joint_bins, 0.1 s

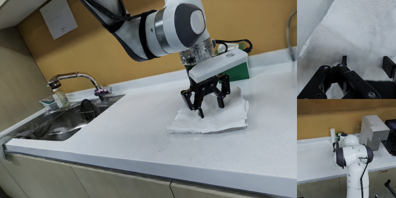R joints -6 33 5 -104 -1 139 -46, 663 -18 15, 5 2 -100, -69 72 -2, 61. Camera 163 -213 299, 74 60 -32, 50 -80 -34

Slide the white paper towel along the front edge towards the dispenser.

124 123 128 119 129 133 123 186
